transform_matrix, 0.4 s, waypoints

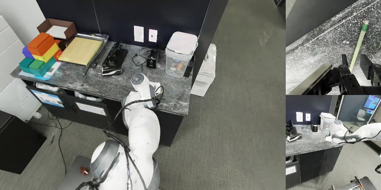R 826 24 124, 38 -13 -92, 43 90 6, 23. Camera 237 -153 1017, 53 22 -82, 39 -92 0
matrix: -0.819 0.429 0.381 0.826 0.414 0.902 -0.125 0.024 -0.397 0.055 -0.916 0.124; gripper: 0.023

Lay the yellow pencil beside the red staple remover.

matrix: -0.817 0.496 0.294 0.848 0.476 0.868 -0.140 0.030 -0.325 0.025 -0.945 0.100; gripper: 0.030
